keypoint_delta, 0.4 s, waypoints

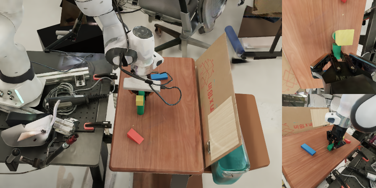R 2 1058 881, -1 100 -1, -100 -1 10, 30. Camera 1080, 0 76 65, 100 0 0

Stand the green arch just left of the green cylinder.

R499499497471499505530500498
